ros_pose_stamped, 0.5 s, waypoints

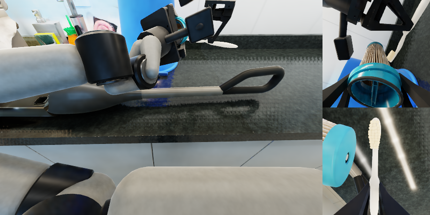R 472 -93 170, -1 0 -100, 91 -42 0, 12. L 430 17 199, 87 -50 0, -21 -36 -91, 59. Base. Camera 63 58 290, 70 0 -71, 0 -100 0
right_pose: {position: {x: 0.4719, y: -0.0928, z: 0.1704}, orientation: {x: -0.842, y: -0.539, z: 0.003, w: 0.000}}
right_gripper: {position: 0.0118}
left_pose: {position: {x: 0.4302, y: 0.0169, z: 0.1986}, orientation: {x: -0.478, y: 0.523, z: -0.673, w: 0.213}}
left_gripper: {position: 0.0594}
base: {forward: 0.0000, left: 0.0000, turn_left: 0.000}

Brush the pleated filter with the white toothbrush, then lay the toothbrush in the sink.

right_pose: {position: {x: 0.4719, y: -0.0908, z: 0.1724}, orientation: {x: -0.840, y: -0.543, z: 0.003, w: 0.000}}
right_gripper: {position: 0.0000}
left_pose: {position: {x: 0.4305, y: 0.0170, z: 0.1977}, orientation: {x: -0.478, y: 0.523, z: -0.673, w: 0.214}}
left_gripper: {position: 0.0182}
base: {forward: -0.0001, left: 0.0000, turn_left: -0.001}
